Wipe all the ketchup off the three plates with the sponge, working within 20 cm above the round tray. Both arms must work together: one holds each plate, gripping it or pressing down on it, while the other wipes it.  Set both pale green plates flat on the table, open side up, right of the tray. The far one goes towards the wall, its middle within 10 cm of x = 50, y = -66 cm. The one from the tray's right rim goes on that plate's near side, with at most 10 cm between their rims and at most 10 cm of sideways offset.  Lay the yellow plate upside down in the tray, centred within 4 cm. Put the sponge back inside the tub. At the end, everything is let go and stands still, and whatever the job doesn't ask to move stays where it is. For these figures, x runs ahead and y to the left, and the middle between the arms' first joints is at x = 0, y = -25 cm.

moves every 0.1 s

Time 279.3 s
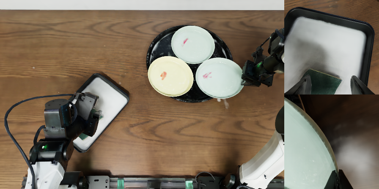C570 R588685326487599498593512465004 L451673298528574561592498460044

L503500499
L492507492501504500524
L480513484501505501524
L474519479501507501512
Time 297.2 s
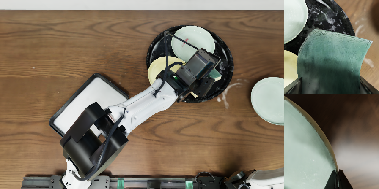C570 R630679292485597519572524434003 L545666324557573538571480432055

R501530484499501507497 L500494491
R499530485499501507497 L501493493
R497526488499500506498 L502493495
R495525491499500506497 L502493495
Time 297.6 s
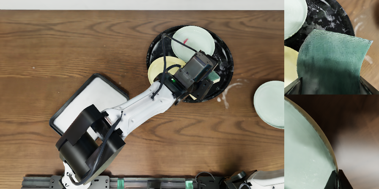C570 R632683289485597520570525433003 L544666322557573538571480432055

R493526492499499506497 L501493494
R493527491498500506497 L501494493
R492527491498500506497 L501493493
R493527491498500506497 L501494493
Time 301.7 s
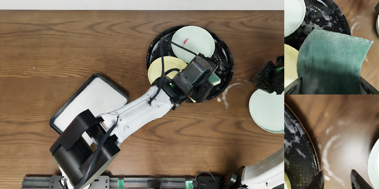C570 R592678326476595519573530438030 L543664319558572539571480432055

R472494539
R472494539501502498500
R473493538501503498500
R473493539502503498500
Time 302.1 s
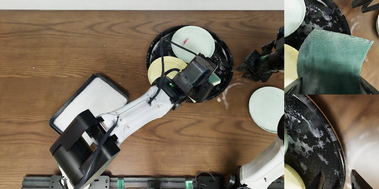C570 R584678335475595518573531439030 L543664319558572539571480432055

R473493538502503497500
R474494536501502497500
R482494527501503497500
R486494522501503497500
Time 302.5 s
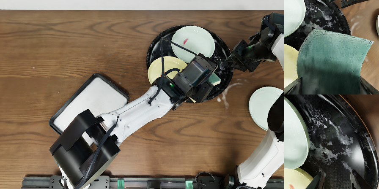C570 R574678346474595520573533440030 L543664319558572539571480432055

R488494520500503497500
R487494520501502497500
R487495518501501497500
R490495515500501497500
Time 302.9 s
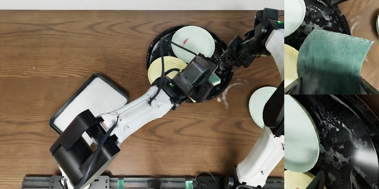C570 R570678350474594520573533440030 L543664319558572539571480432055

R492494514501502496500
R493495513501502496500
R493494513501501496500
R493494514501501496500
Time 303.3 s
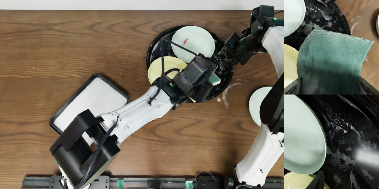C570 R568678353474594520573533440030 L543664319558572539571480432055

R493495512501501497500
R495495509501501497500
R497495507500501497500
R498494507501501496500
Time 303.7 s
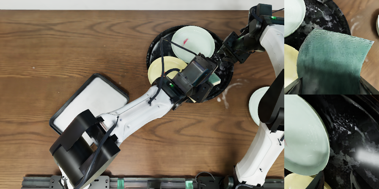C570 R567678354474594520573533440030 L543664319558572539571480432055

R498494507501501496500
R498495506501501496500
R498494506501501496500
R498495505501501497500
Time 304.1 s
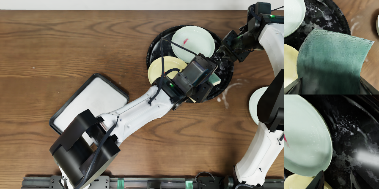C570 R567677355475595520573532440030 L543664319558572539571480432055

R500498503
hold
hold
hold
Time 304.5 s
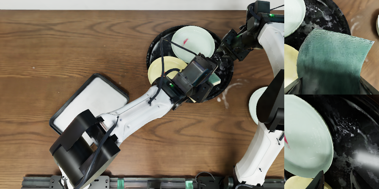C570 R567677355477595521573531439030 L543664319558572539571480432055

hold
hold
R494512503
R490522505
R489526504501500500500
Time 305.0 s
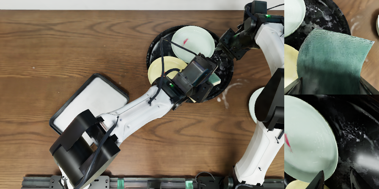C570 R565679358477595524574532440030 L543664319558572539571480432054

R491529498
R494528495497501500500
R496525495496501500500
R497523494496500500500
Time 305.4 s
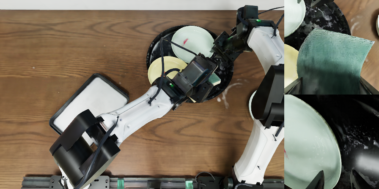C570 R563685360478595524573532440030 L543664319558572539571480432054

R497520495
R498518496
R497518496
R498516495
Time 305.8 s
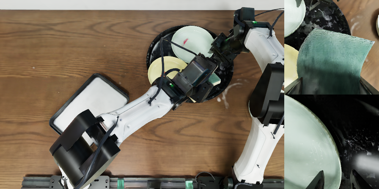C570 R563688360478595523574532440030 L543664319558572539571480432054

R498515495
R498515496
R498514496
R498512495
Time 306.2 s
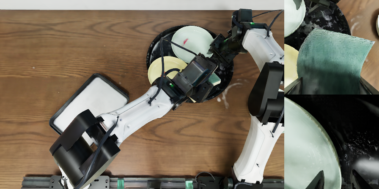C570 R562690361478595523574532440030 L543664319558572539571480432054

R499509494
R500507495
R500507495
R500507495
R500507494
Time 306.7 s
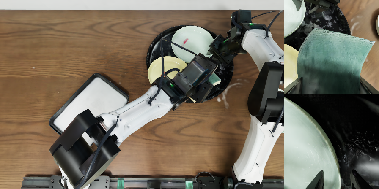C570 R562691361478595523574532440030 L543664319558572539571480432054

R500505495
R500502498
hold
hold
hold
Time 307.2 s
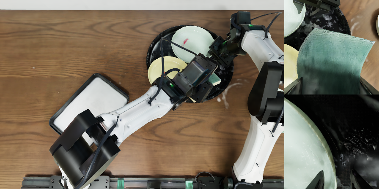C570 R562692359478595521574531440030 L543664319558572539571480432054

R500500500500500500470
R500500500500500500470
R500500500500500500491
hold
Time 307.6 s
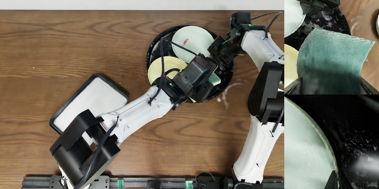C570 R562692360478595522573531440004 L543664319558572539571480432054

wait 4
R502491500
R505482501
R512474498499498499497
R518468498501496498497
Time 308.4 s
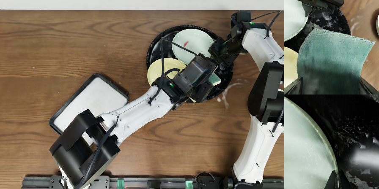C570 R562691357477596516573528438004 L543664319558572539571480432054

R526467494503493497497
R534466489504491496497
R537464486504491495497
R537464483505490495497 L507502505499501500490
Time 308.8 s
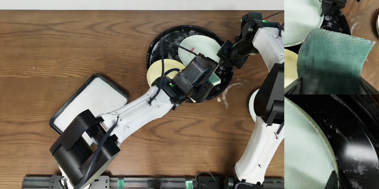C570 R570688349479598507578521441004 L544664319558572539571480432054

R535466479505489495497 L514505510
R532469476504488495497 L519506514499501501490
R530474471503488495497 L520509514498502502490
R528477469503488495497 L521508515498502502490
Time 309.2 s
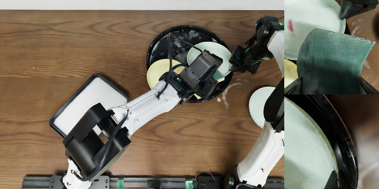C570 R579685340482598503584517448004 L549667324557573538571480432054

R525479468502488495497 L521506514498502501490
R519479481504491496497 L515503509
R516482485504492497497 L514503508499503501490
R514485485503492497497 L515504508498503501490
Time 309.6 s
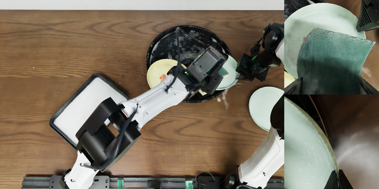C570 R584684331485599498588513455004 L553668327556574537571480432054

R513486485503493497497 L516505508499503500490
R512487490503494497497 L514507507498503500490
R511489492503495497497 L512506506498503501490
R511491494503496497497 L512505506498503501490
